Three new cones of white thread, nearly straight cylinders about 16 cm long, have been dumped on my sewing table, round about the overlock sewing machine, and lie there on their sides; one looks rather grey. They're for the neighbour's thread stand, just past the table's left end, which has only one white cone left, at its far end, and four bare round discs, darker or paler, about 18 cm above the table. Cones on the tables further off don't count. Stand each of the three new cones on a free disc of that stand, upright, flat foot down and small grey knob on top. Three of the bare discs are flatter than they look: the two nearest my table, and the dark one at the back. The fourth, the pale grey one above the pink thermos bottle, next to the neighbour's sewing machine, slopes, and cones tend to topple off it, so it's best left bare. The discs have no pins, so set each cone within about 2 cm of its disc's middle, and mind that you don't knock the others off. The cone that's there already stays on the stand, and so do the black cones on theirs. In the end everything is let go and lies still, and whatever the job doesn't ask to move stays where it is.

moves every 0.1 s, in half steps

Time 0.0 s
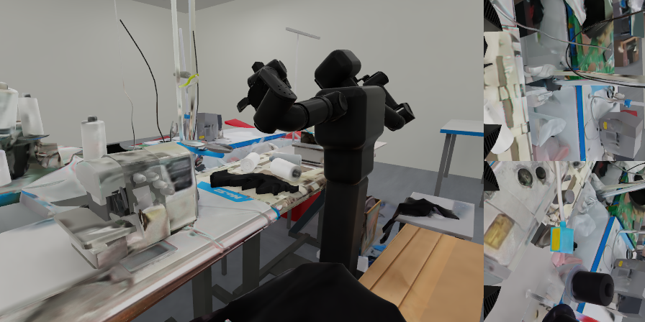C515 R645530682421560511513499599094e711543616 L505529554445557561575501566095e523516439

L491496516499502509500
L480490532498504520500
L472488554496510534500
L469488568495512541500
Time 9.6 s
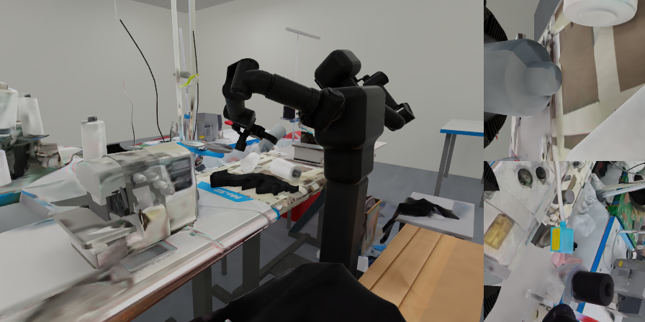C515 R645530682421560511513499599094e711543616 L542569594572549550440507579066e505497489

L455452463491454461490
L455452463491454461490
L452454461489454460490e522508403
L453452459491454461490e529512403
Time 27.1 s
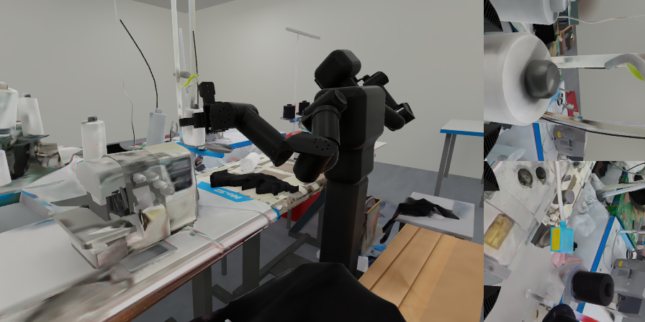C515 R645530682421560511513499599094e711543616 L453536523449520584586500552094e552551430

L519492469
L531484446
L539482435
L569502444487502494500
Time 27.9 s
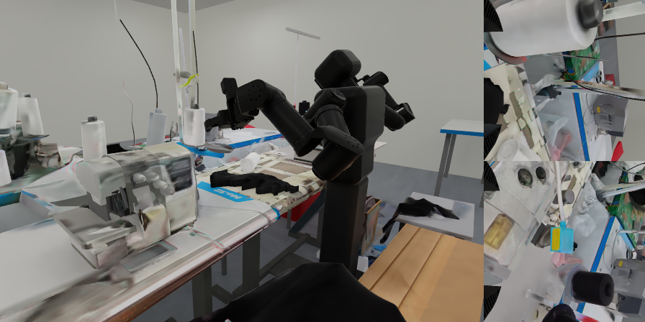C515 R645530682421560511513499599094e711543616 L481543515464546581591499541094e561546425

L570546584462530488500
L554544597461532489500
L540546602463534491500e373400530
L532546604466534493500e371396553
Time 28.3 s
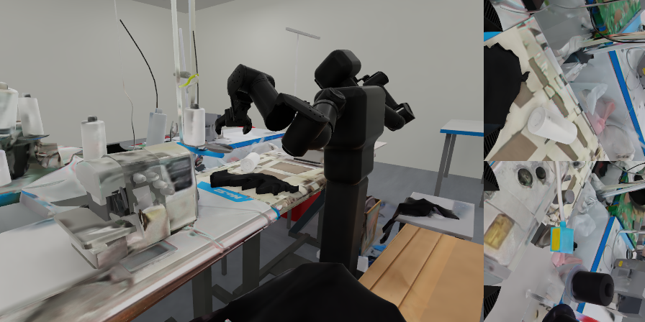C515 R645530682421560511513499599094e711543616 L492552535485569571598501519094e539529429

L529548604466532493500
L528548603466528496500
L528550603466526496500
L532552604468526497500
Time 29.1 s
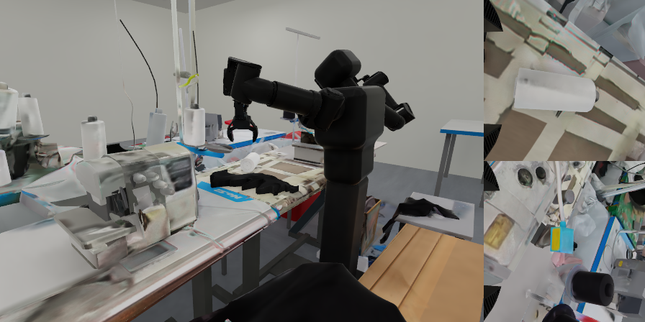C515 R645530682421560511513499599094e711543616 L505571578506594534599499484094e505499483

L541550595474516506500e506456668
L538544581478512507500e520462644
L527534568481508506500
L517524552487504505500
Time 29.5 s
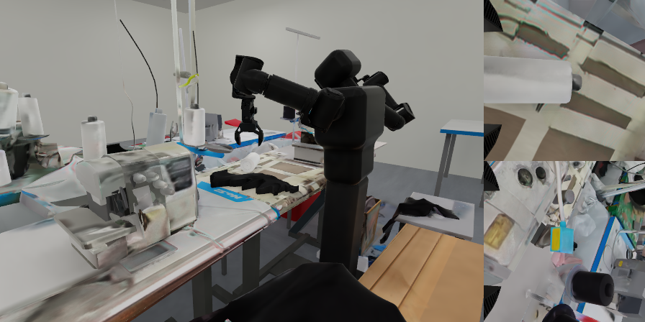C515 R645530682421560511513499599094e711543616 L513580593505598519597500475094e508493510

L518520537490504503500
L509510519
L503504507e507492510
Le503490500
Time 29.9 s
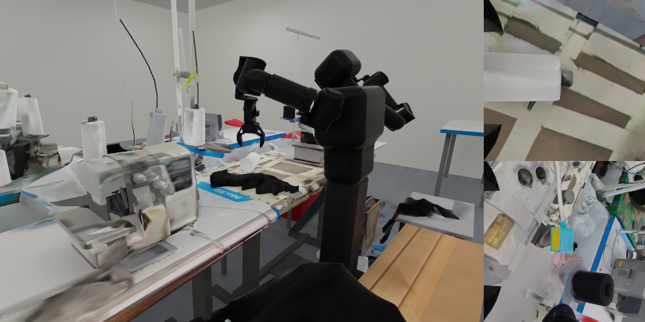C515 R645530682421560511513499599094e711543616 L515582597504599515597500474094e510493518

L499496502
L499496502
L500496503
hold
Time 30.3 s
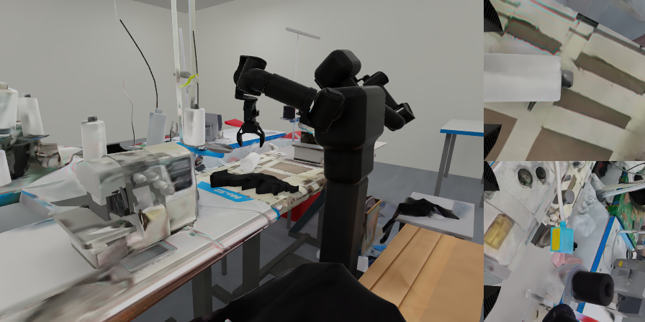C515 R645530682421560511513499599094e711543616 L515582597504599515597500474094e510492518

hold
hold
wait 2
L500520503
L502540504503500500500
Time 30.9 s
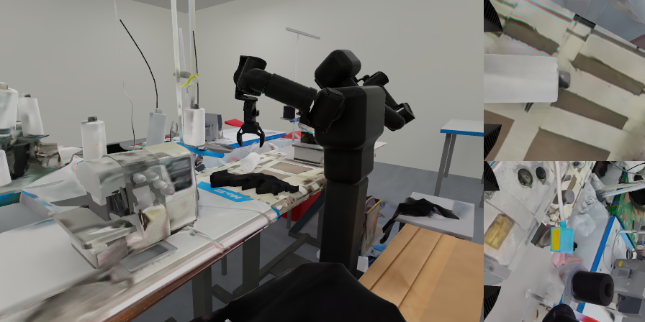C515 R645530682421560511513499599094e711543616 L515583598504599517597500474094e510493518

L502568504503500500500
L504582505504502498500
L507580505
L507570505
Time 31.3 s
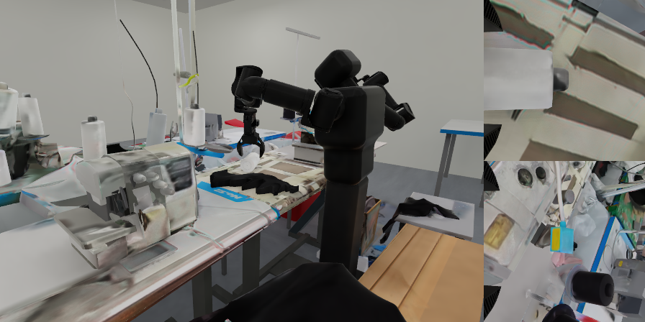C515 R645530682421560511513499599094e711543616 L515597600505598519596500473094e508501519

L504550505
L502538504
L499520502497498500460
L500510497497500500460
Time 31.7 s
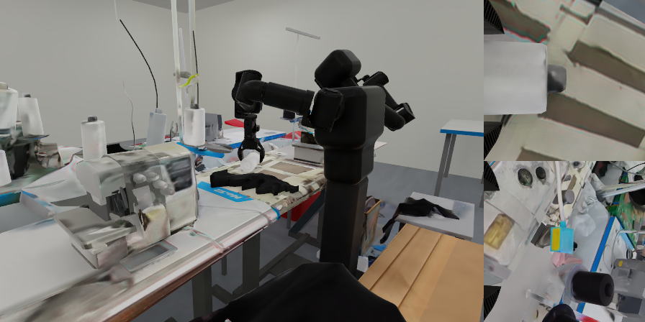C515 R645530682421560511513499599094e711543616 L516603601505598518596500474084e508504521

L500502497500500500460
L500502497500500500460
L500502497500500500460
L501502498500500500460
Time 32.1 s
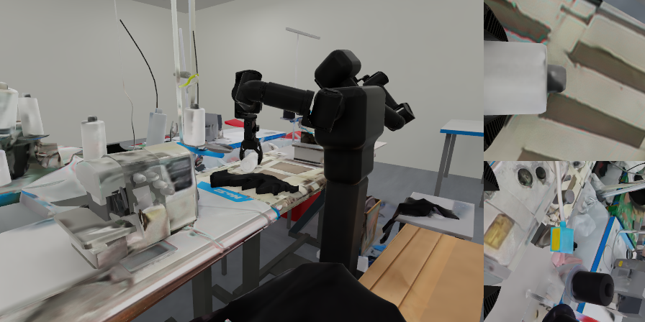C515 R645530682421560511513499599094e711543616 L515603601505598519596500474072e508504521

L501502498500500500460
hold
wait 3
L500484500
L500466500
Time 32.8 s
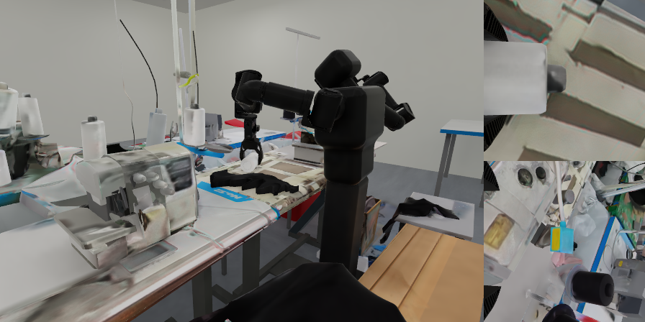C515 R645530682421560511513499599094e711543616 L516602600505598518596499474072e508504519

L484436488510498500490
L467416477522496501490
L452406454533492502490
L452402444542490500490
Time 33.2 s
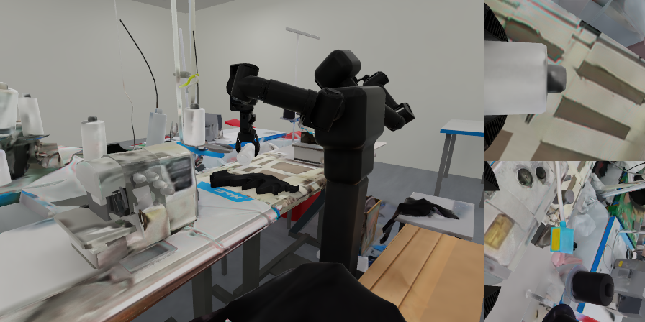C515 R645530682421560511513499599094e711543616 L509587592505594534597503478072e505500499

L450402433545488502490
L455404432547488504490
L462406429548486505490
L463406427547482506490
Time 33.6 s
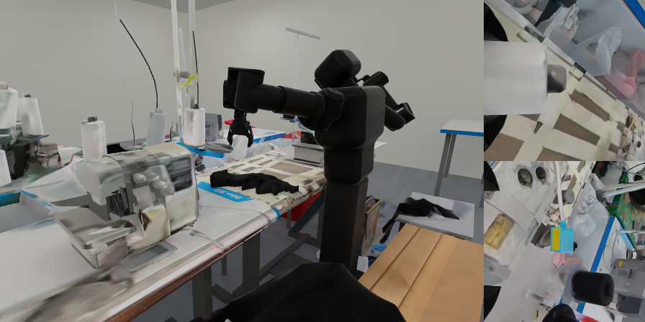C515 R645530682421560511513499599094e711543616 L500570577498579562599510491072e510508461

L468404424547482509490
L468404424547480509490
L471404420547478509490
L472404419546478511490
